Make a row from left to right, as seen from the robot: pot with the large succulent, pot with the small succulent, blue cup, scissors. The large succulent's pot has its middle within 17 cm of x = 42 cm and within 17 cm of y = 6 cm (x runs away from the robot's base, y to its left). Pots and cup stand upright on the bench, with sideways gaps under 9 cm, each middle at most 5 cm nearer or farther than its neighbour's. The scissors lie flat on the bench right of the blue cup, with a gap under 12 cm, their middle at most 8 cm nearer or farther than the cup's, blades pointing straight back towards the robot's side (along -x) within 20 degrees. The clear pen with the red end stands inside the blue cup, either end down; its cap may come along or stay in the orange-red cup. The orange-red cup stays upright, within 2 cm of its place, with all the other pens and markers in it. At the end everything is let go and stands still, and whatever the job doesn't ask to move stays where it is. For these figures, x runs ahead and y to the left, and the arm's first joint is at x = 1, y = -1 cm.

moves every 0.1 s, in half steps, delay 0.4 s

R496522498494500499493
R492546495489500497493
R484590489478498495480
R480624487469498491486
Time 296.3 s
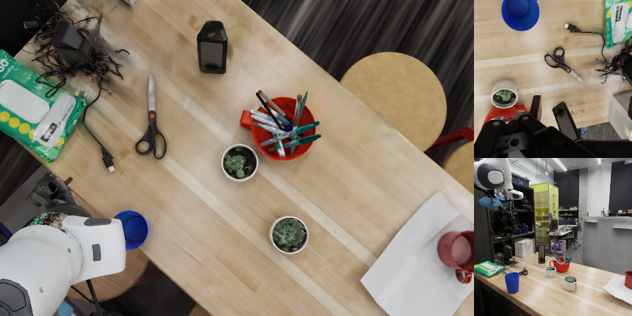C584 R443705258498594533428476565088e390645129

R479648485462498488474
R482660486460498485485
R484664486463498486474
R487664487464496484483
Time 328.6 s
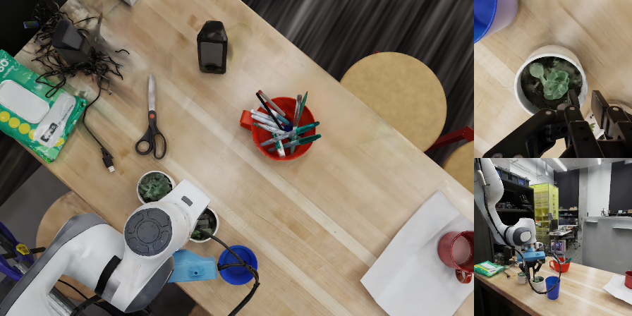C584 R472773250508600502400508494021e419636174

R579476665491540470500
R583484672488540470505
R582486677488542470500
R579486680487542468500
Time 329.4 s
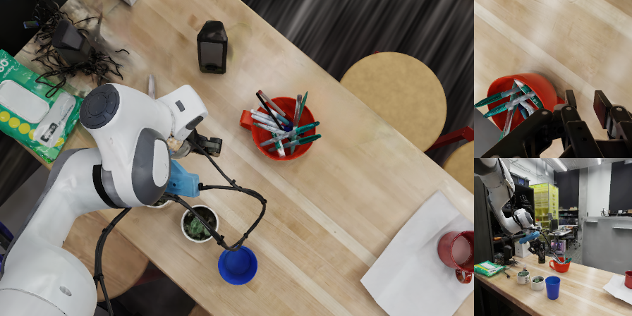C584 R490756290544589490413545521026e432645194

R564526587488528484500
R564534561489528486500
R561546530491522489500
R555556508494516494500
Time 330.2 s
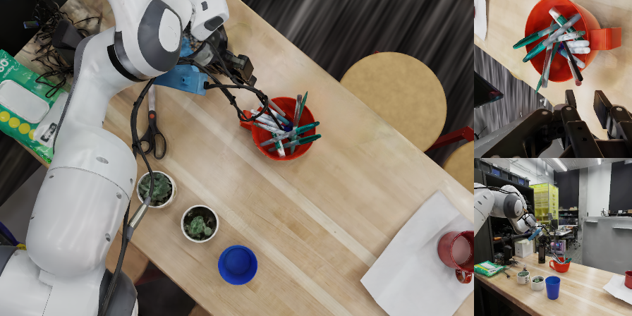C584 R508757319559575471432566532026e441673225

R501506494498508501500
R499510491497508502500
R497512492497506502500
R498512497
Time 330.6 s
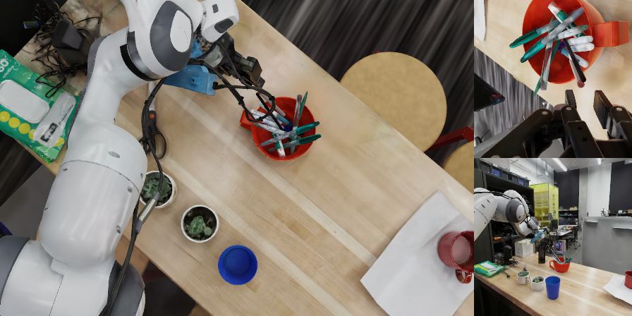C584 R511760319559575470433566533026e442677227

R496508500
R496502500
R496498500
hold
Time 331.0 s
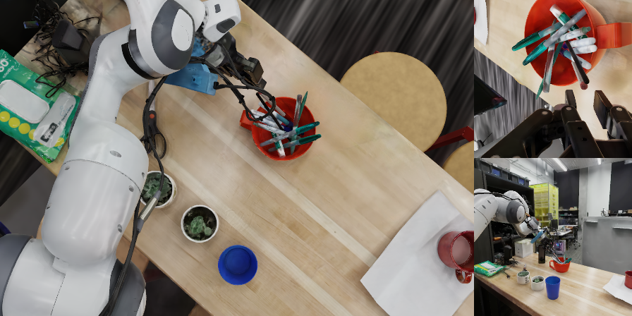C584 R511761318559574468434567533026e442678228

hold
hold
hold
hold
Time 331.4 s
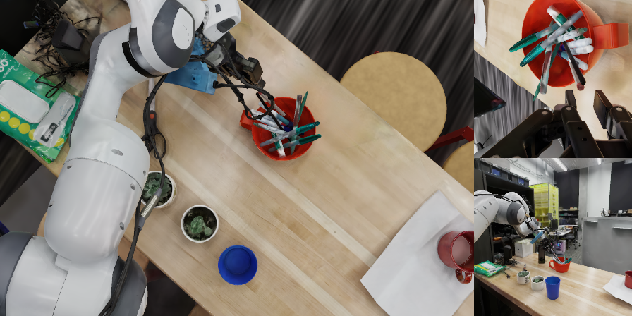C584 R511761319558574467434567534026e442679228

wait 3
R509510492
R519522488
R524530485
R527536486
R527540490
R527540495
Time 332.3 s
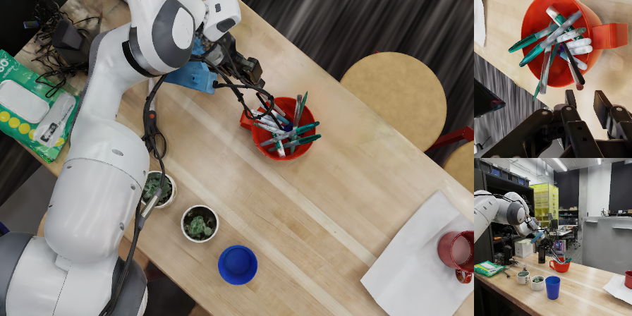C584 R511761318558575467434567534026e443679228

R521530499
R517520504505496497500
R511512507505496497500
R508506509505496497500
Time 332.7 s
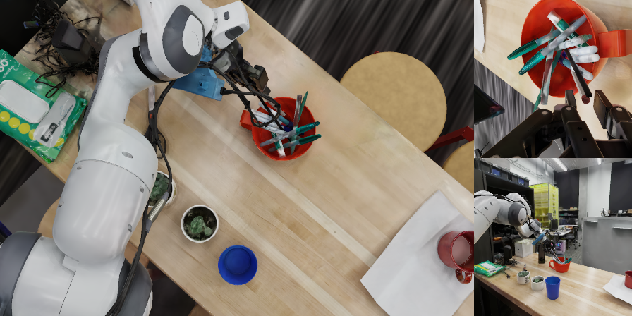C584 R514766315556575465433566534026e444680228

R507506507505496497500
R507506507505496497500
R508504505
R506502501
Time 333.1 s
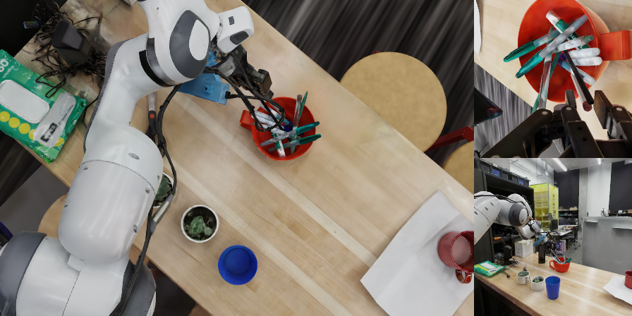C584 R515767314556575465433566534026e445681228

R503498501
R502494499
R500492500
R499492498
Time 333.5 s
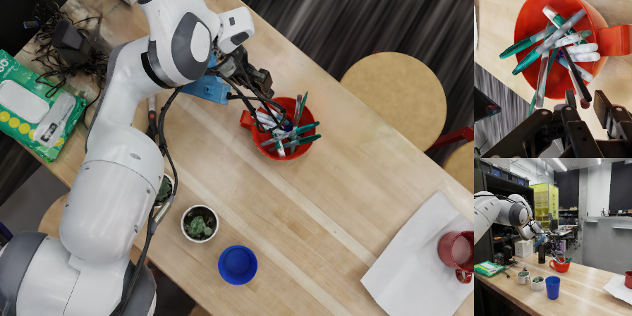C584 R516769315557576467433565535026e445681228

R499494498
hold
hold
hold
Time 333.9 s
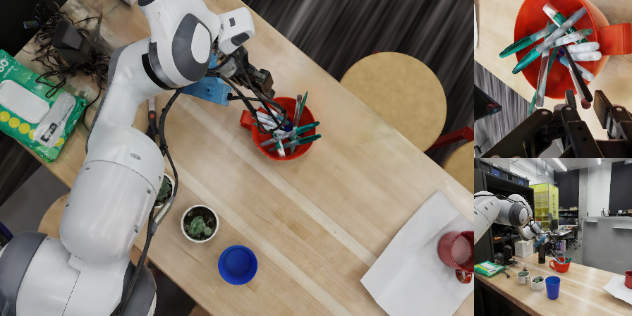C584 R516768315557575468433566535026e445680227

hold
hold
R501500502500500500474
R501500502500500500474
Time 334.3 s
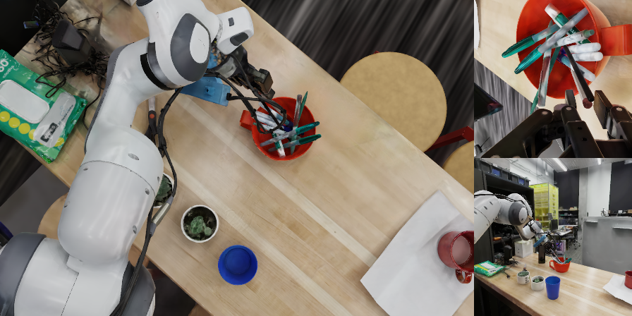C584 R516768315558575468433566535026e445680227

R501500502500500500476
R501500502500500500487
R499500503500500500493
R499500503500500500493
R495488503500500500493
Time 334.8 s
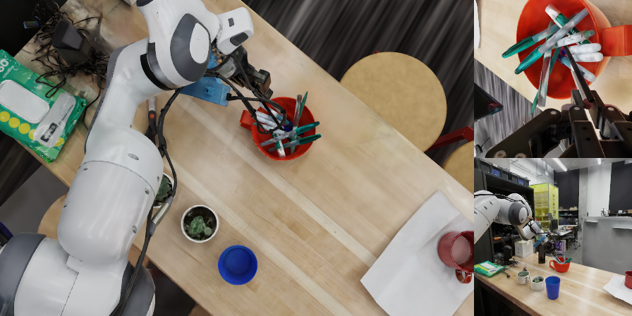C584 R516768315558575468433566534007e445680227

R492478505
R485462510
R479450511
R472442512
R469438510
R474456504495504503493
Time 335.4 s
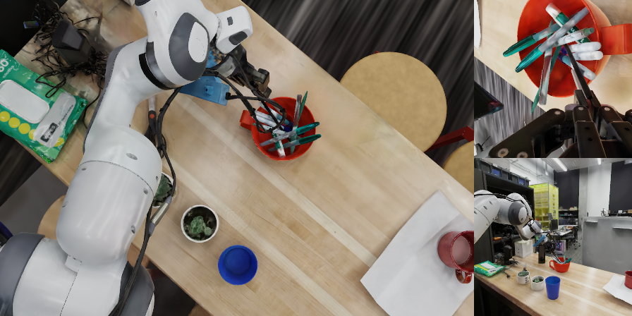C584 R516766316558575469434566535007e444679227

R483474499494504506493
R489492493494504509493
R495500492494502509493
R495502492494502509493
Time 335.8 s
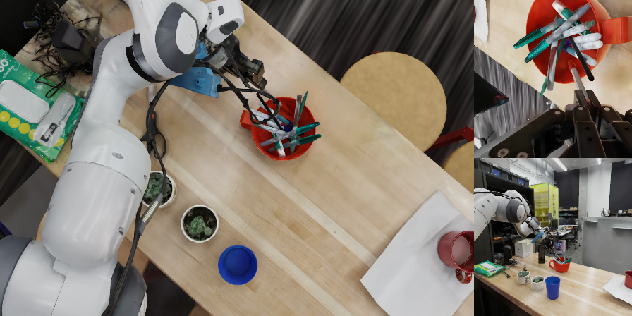C584 R512758319560574470435567535007e442677227

R495502492494502509493
R497502495495502508493
hold
R499506503
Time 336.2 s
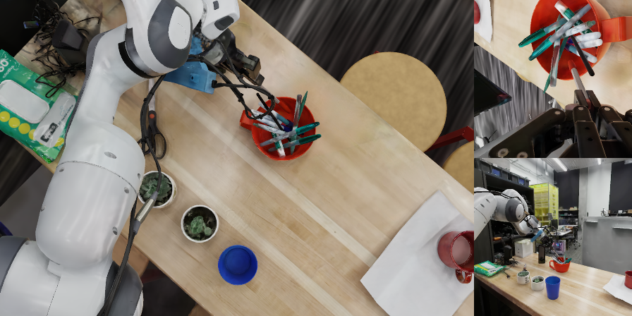C584 R511756319560574469435567535007e441676227

R500508504
R499508503
R499504503
hold
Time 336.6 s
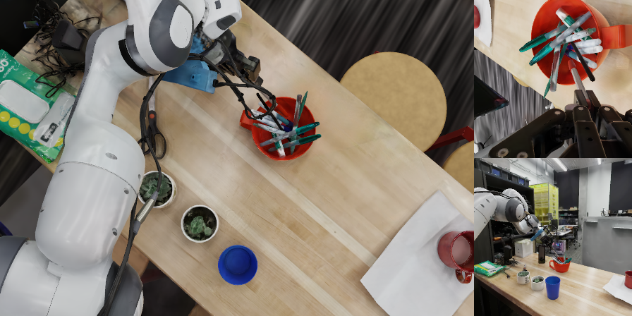C584 R511756318558575467433566534007e441677227

hold
hold
hold
hold
